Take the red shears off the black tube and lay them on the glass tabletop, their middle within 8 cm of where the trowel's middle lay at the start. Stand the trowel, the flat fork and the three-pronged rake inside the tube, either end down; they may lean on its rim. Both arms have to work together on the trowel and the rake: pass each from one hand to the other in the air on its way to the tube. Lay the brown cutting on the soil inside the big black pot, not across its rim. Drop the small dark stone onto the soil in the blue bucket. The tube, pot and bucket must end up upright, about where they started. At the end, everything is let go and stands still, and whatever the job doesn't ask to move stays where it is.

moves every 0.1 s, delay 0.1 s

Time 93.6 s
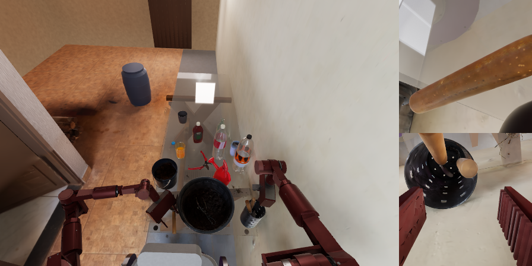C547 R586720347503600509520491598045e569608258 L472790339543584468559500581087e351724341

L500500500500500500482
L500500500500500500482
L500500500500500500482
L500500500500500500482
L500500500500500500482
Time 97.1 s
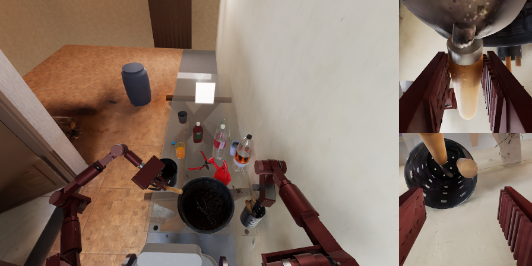C547 R586720347503600509520491598045e569608258 L469720362579545459544504589019e346721339

L493433538484488483490e505505502
L496474514494496493490e502502501
L499496502
hold
hold
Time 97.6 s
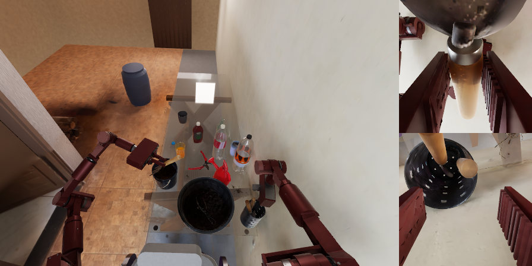C547 R586720347503600509520491598045e569608258 L468696376592520466531515594019e348723340

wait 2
R493498504500498502500e501500503
R473492516501492505500e501500508
R447483531504486510500e500501513
R422474540506480514500e500501518
R405464541507475517500e500502522
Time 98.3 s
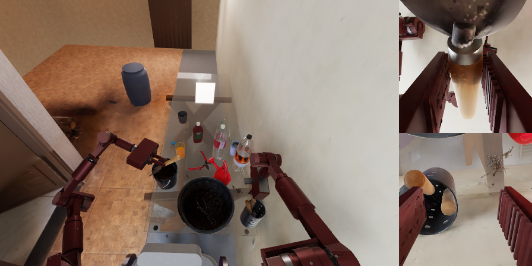C547 R570715357491599513505488599045e569608262 L468696376592520466531516594019e348723340

R392454538509472521500e500503525
R388446530510471522500e499504526
R392440520511472522500e499505525
R403437511511474522500e499505523
R421442503510477519500e499505521
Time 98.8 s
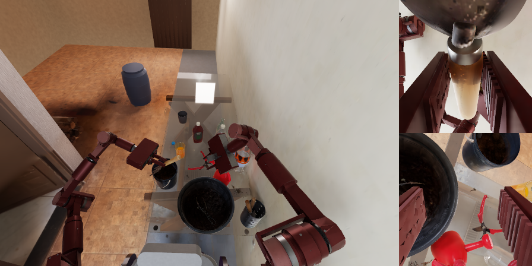C547 R513687374447584514463462585045e570610274 L468696376592520466531516594019e348723340

R442452499508483515500e500504515
R467472498504491509500e500502509
R488489499502497503500e500501503
R499498500
hold
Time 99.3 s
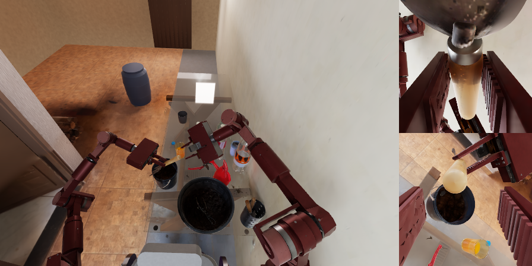C547 R492670374430571509455447571045e569612280 L468696376592520466531516594019e348723340

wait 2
R486514500e493502504
R460541499e478507509
R457546497e475508510
R480524497e487504505
R497505499
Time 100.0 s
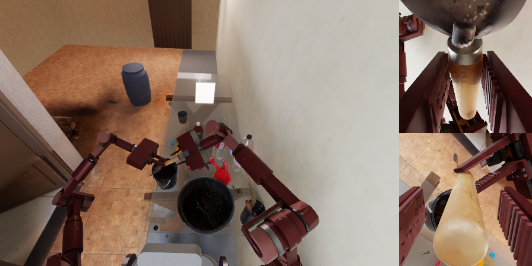C547 R479684373430571508454447571045e563614283 L468696376592520466531516594019e348723340

hold
hold
hold
R500500501500500500493
R500500500500500500493
R500500500500500500487
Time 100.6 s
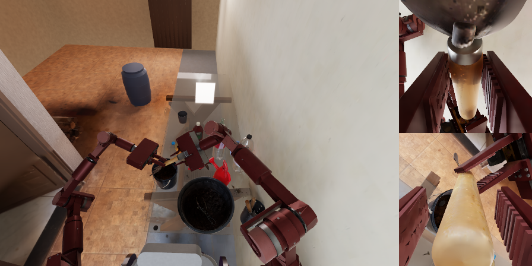C547 R478684374430571508454447571040e562614283 L468696376592520466531516594019e348723340

R500500500500500500487
R500500500500500500487
R500500500500500500487
R500500500500500500487
R500500500500500500488
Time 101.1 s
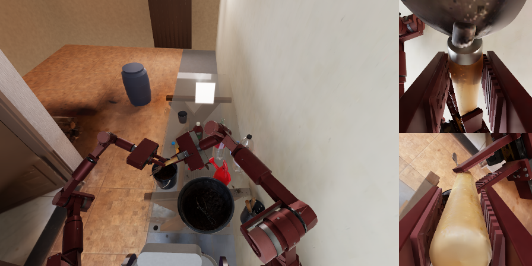C547 R478684374430571508454447571022e562614283 L468696376592520466531516594019e348723340

R500500500500500500493
R500500500500500500493
R500500500500500500493
hold
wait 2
L500500500500500500531
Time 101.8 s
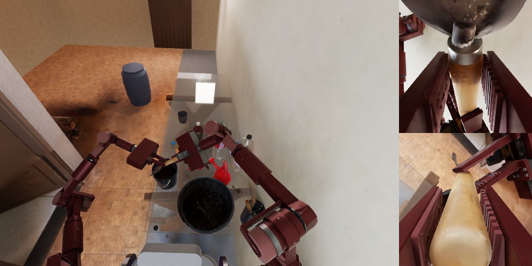C547 R478684374430571508454447571021e562614283 L468696376592520466531516594019e348723340

L500500500500500500531
L500500500500500500514
hold
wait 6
R512505497499501497490e500499496
R545515487496504487490e498495481
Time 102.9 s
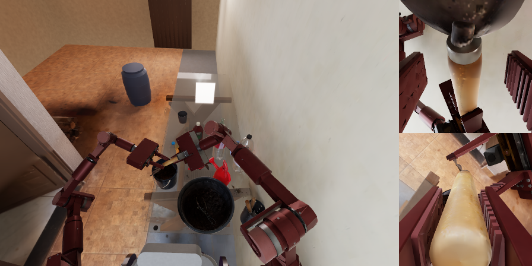C547 R479685374431572508454447571021e562613281 L468696376592520466531516594049e348723340

R586522473491509476490e495492462
R621519459488516470490e494492447
R642510446487523468490e493494438
R640497432486527470490e492499436
R622488425487528475490e493503442
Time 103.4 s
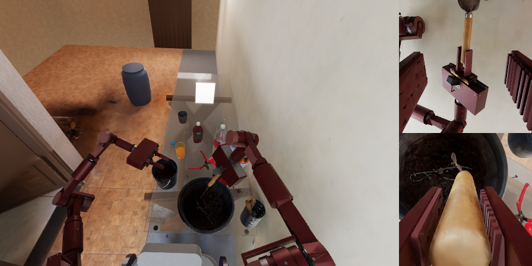C547 R536693351473596502462487592021e559610260 L468696376592520466531516594049e348723340

R593486432489525482490e494505453
R554491454493516490490e496504472
R519496483498506496490e498502488
R503499497
hold
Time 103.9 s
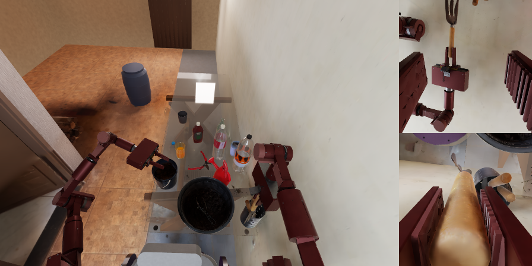C547 R570688326496600493491507599021e557612243 L468696376592520466531516594049e348723340

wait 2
R517504513502507498490e502498508
R550510534506518492490e504495523
R557512536507519491490e503495525
R529506516503509496490e502498513
R506501503
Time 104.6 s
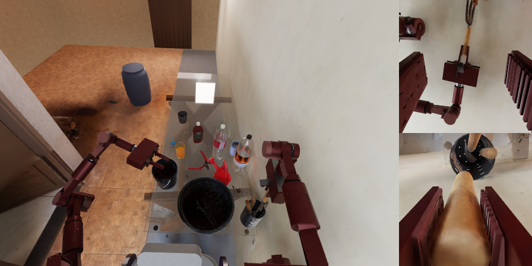C547 R587691337505600500512499599021e558611249 L468696376592520466531516594049e348723340

R500500500
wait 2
R498513501e501500499
R495538502502499501490e505499498
R495541500503499502490e505499496
R497519499e502500498
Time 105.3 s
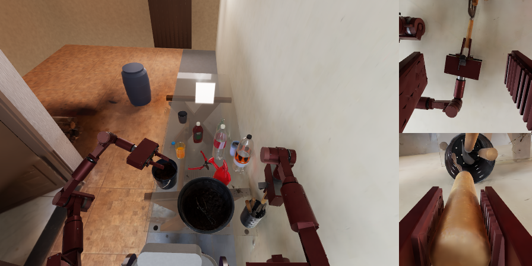C547 R586701337504600502512498599021e559610250 L468696376592520466531516594049e348723340

R499503500
hold
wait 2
R500508501e501500503
R501528504e503499511
R502550505e506498520
